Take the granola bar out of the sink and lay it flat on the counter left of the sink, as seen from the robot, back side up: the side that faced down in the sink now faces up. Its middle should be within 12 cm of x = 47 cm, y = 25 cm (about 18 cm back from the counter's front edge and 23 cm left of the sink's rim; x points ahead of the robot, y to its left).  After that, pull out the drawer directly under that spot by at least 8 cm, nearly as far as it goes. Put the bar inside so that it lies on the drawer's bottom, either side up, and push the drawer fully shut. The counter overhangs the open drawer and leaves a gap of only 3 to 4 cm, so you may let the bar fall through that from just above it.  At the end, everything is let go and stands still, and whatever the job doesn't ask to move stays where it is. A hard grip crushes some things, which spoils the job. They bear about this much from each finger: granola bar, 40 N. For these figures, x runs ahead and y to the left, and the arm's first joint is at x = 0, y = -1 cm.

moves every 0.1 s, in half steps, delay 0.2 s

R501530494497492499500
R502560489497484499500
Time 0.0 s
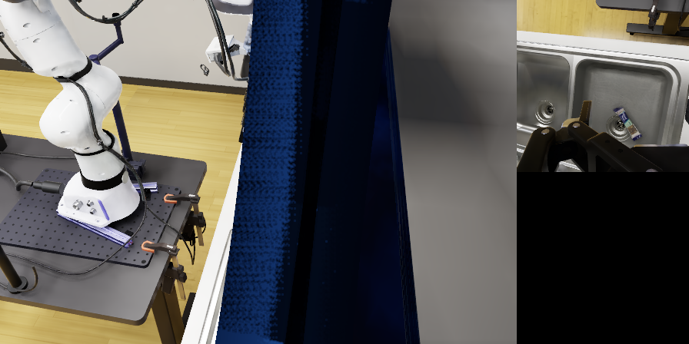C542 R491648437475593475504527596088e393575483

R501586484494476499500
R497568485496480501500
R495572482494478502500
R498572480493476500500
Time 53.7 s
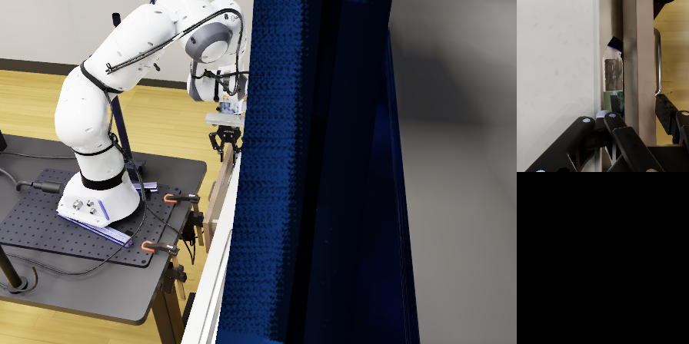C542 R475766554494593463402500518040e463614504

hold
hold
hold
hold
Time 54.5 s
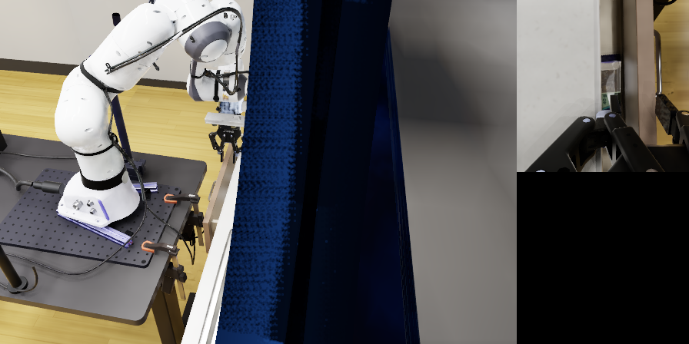C542 R474765554495593463402503519040e461613506

R470482528479500456500
R478490520479500459500
R487496514482502464500
R502500506487502475500
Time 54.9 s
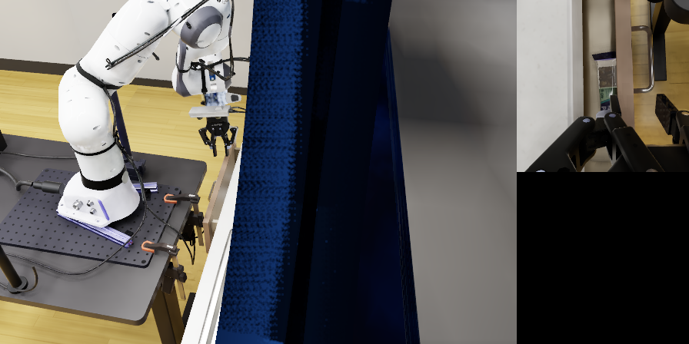C542 R467762559512589456404522518040e455610514

R508500509490502478500
R513500508491502480500
R509500513490502478500
R504502517489500476500
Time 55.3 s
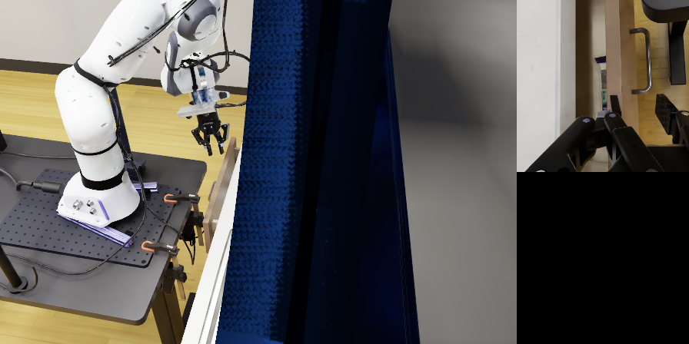C542 R465762560520585451407532518040e451610521

R500504522490500478500
R502506518491500484500
R506510515493500490500
R512512511495500493500
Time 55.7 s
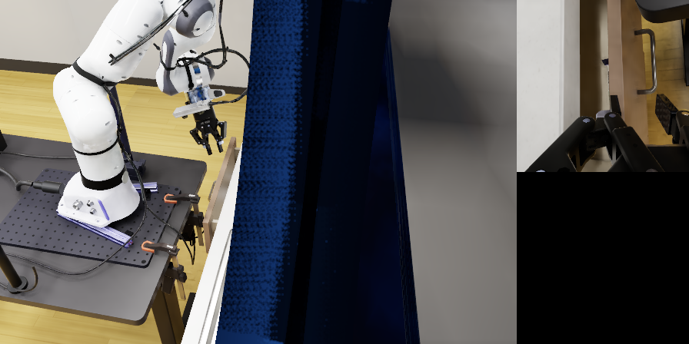C542 R464761561527581449410541517040e449610524

R515514507497500495500
R512514506497500495500
R510514508497500495500
R506512508
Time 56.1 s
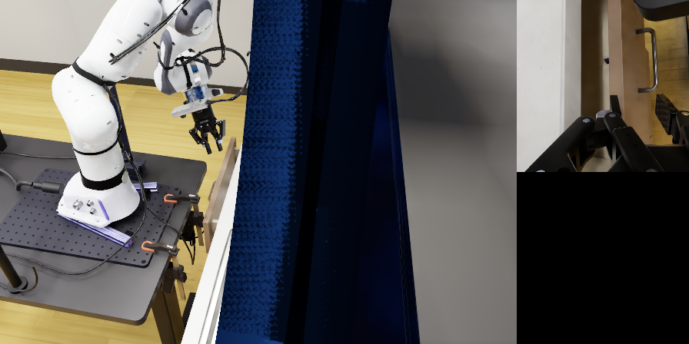C542 R464761561529581449411542516040e448611525

R501512509
R499510506
R499506503
hold
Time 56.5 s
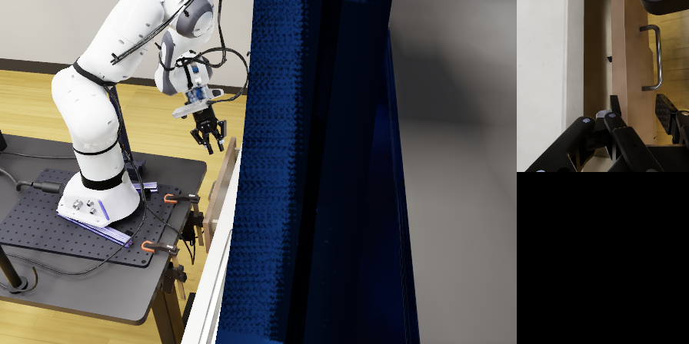C542 R465762562530580447412544516040e449612527

hold
R502496499
R501496497
R499496498
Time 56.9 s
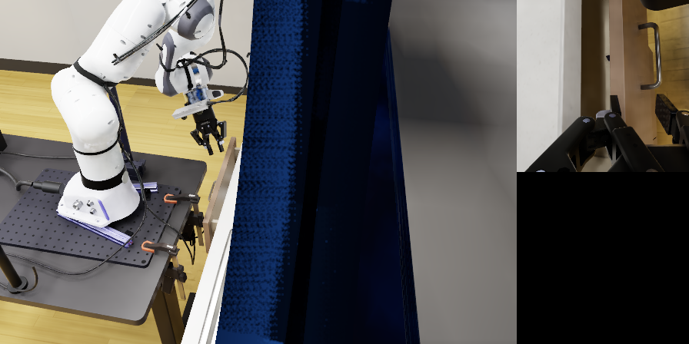C542 R465763562530579447412544516040e449614528

R499496498
R499496498
R499496498
R499496498
R496514505495502486475
R492532513490504471475
R488558518486504459463
R483582524484504453473
R488604521483506451483
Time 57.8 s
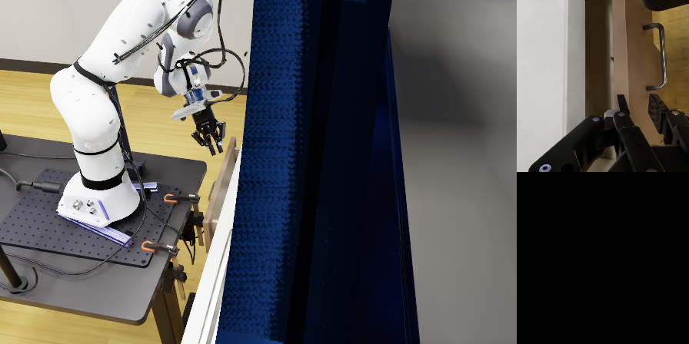C542 R465764562537574444417553515017e447617532

R496618515483508451492
R504598509488508465500
R509602506488508465500
R512602504488508462500
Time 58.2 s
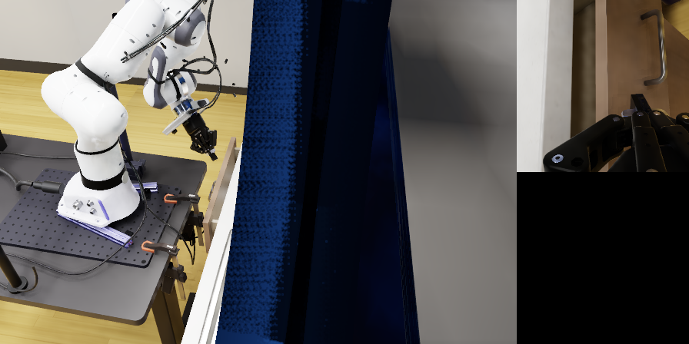C542 R463776564553559439432573512000e440632546

R512582504491508470500
R523584501490506471500
R535584498490506471500
R559566494492506478500
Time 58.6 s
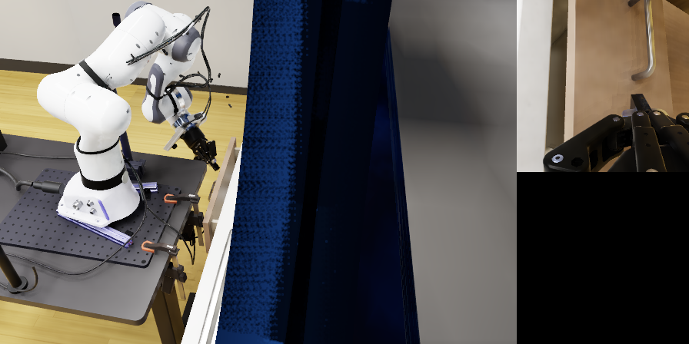C542 R464785564559548435444582510000e435646553

R573554489495506486500
R582536485497504495500
R590522482
R588516483
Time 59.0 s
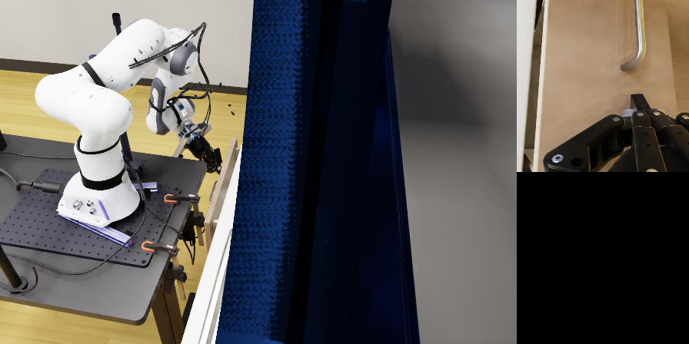C542 R472792563563539433454588509000e433658555

R567516485
R557516487
R546518490
R539520490499500506500
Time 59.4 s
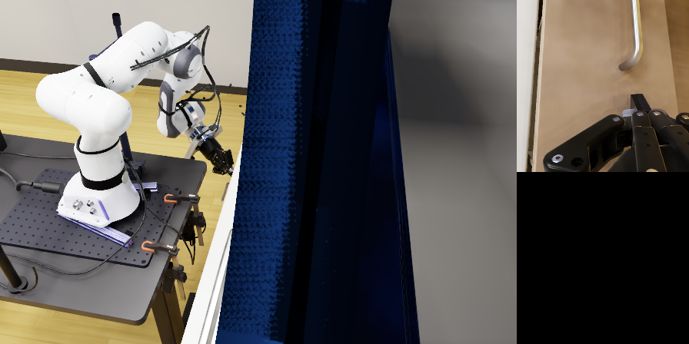C542 R482792562563538432456589509000e436659553

R532520493499498506500
R529520492497498507500
R529520492497498507500
R529520492497498507500
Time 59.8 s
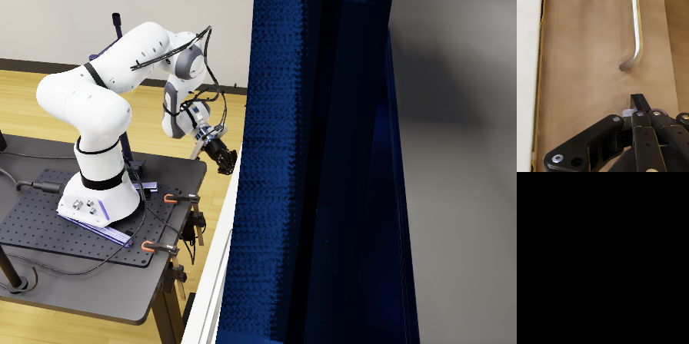C542 R486792561563538432456589509000e437660553

R529520492497500507500
R532520493497500507500
R529520492497500507500
R529520492497498507500
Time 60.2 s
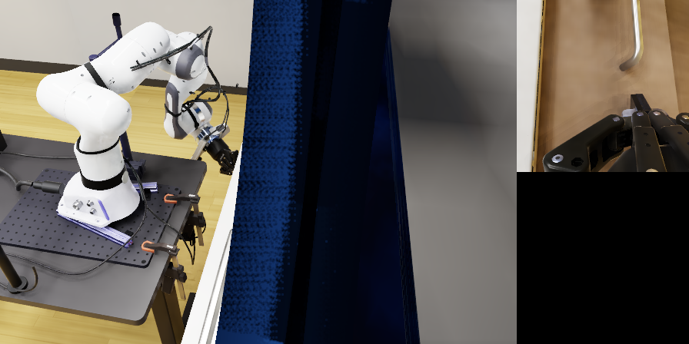C542 R488792561563538432456589509000e438660552

R523520494499498506500
R518520495499498506500
R517520496499498506500
R514520495499498506500
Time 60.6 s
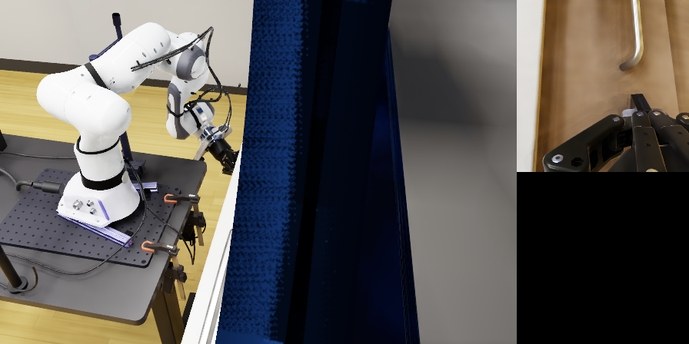C542 R490792560563538432456589509000e438660552

R514520495497498507500
R512520496499500506500
R509518496
R505514497
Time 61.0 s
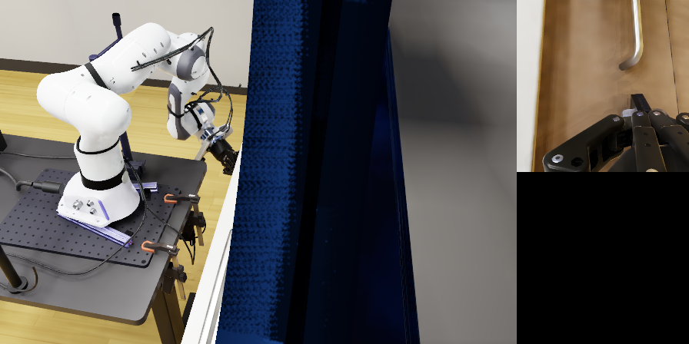C542 R491793560563538432455589508000e438660552

R500500500500500500500
R500500500
hold
hold
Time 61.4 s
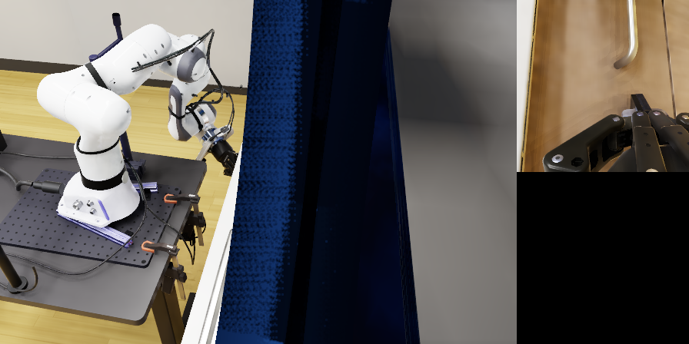C542 R491794560563539432454588508000e439661552

R471490508500500500514
R447484515500500500514
R438478516500500500511
R429470517499500498527
R427462514498502497525
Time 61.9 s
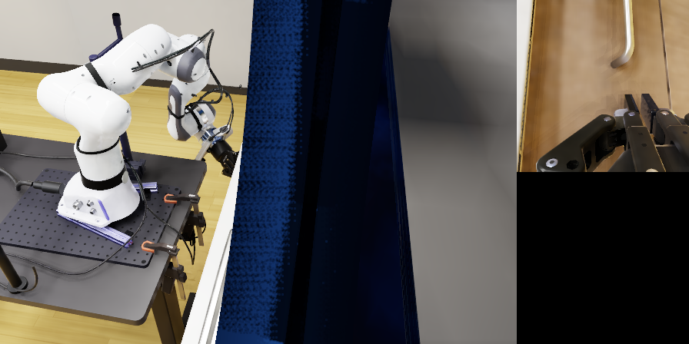C542 R489794562563540433453588508014e438661552

R437462504498504497525
R440458500499506496540
R443456498499506496534
R443454495499506496525
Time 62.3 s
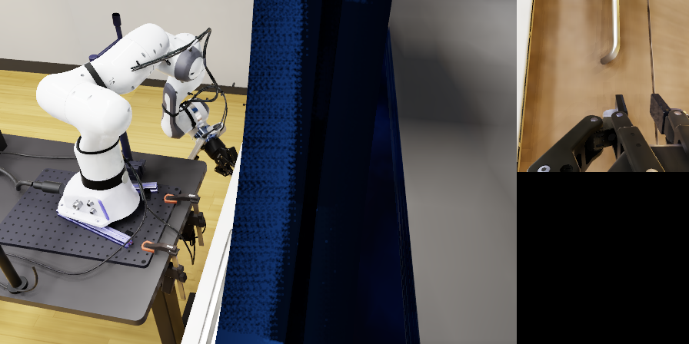C542 R484794565564540434452588507039e436661553

R448456492498506497515
R450456491498506497531
R450456491499506496524
R450456491499504496521
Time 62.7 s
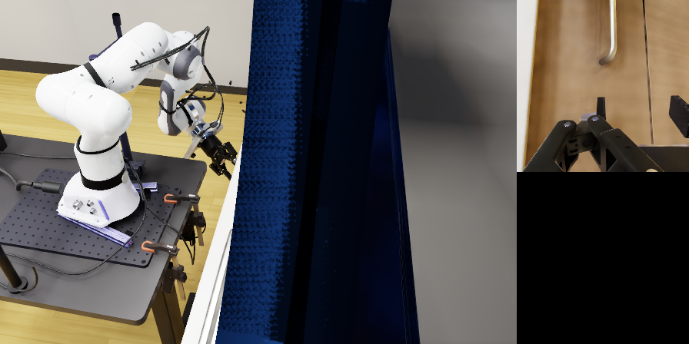C542 R481792567563540434452588508066e435660554

R448456492499504496512
R447456490498504497500
R452458490497506495500
R458460488498506494500
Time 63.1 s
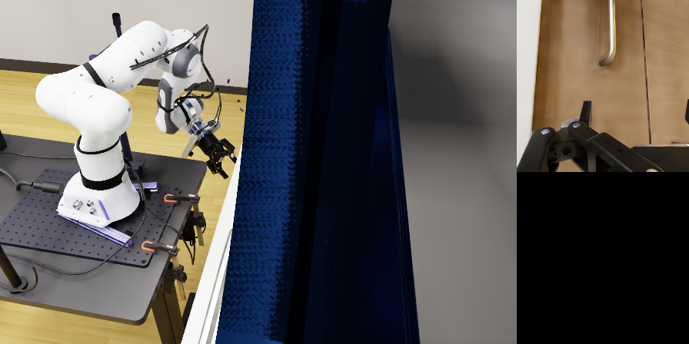C542 R478791568563541434452587508088e434659554

R462464487499504496500
R465466485499504496500
R465466485499504496500
R465466485499504496500
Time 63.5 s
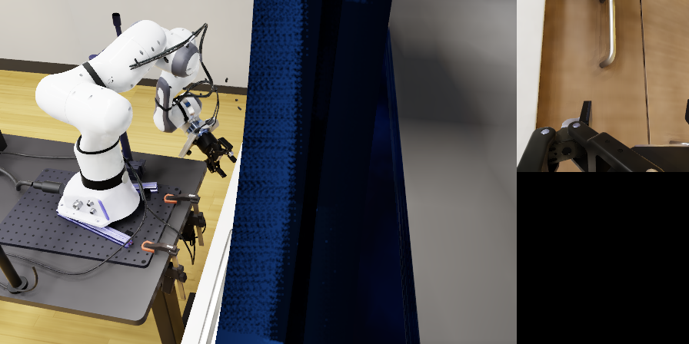C542 R477790568563540434453588508088e433658555

R469470487
R478478489
R487488492
R497498492
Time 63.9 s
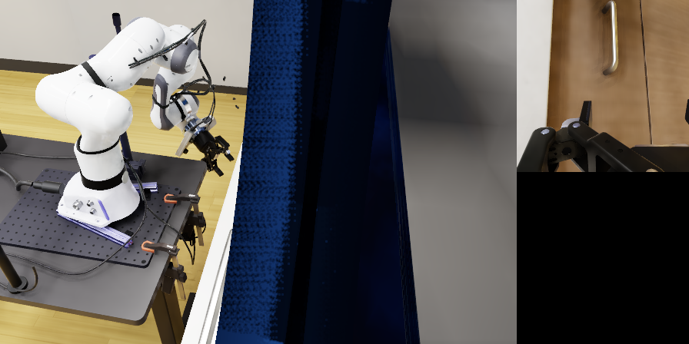C542 R474786567563539433454589509088e432655555

R501504494
R503506498
R504506499
R506506501
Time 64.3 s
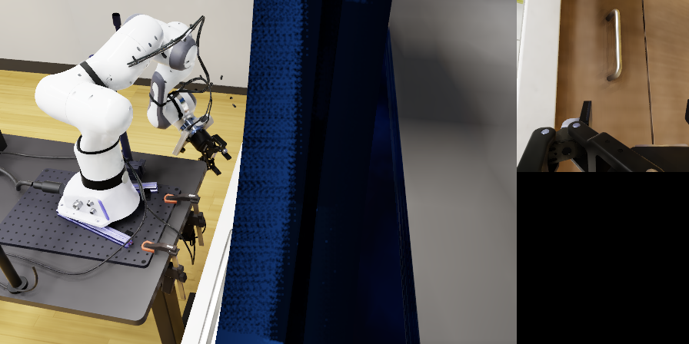C542 R472785566563538433455589508088e432653555

R506506501
R504506502
R504506502
R502506503
R501506504
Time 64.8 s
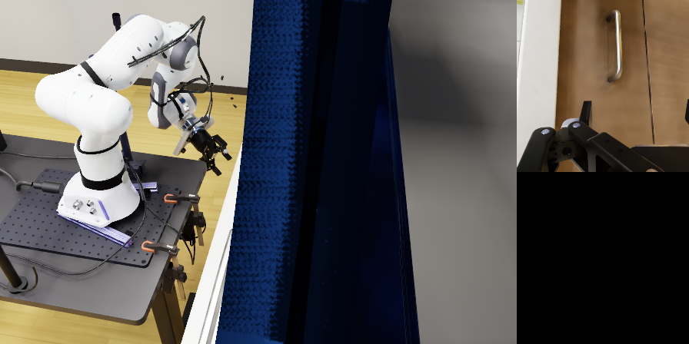C542 R473785565563538432455589508088e432653555

R501506504
R501506504
R501506504
R501506504
R501506504
R499506503
R499506503
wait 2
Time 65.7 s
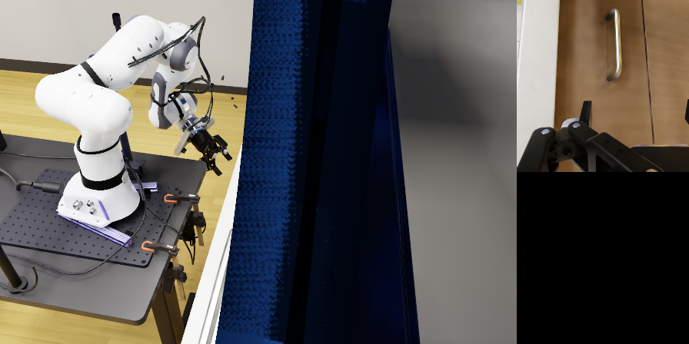C542 R473786566563539432455589509088e432654555

hold
hold
hold
hold
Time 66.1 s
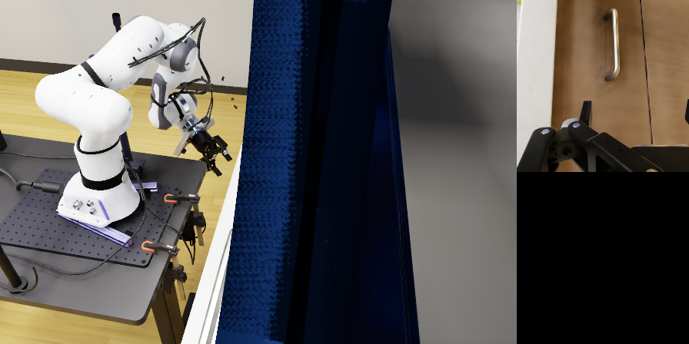C542 R473786566563539432455589509088e432654555

done
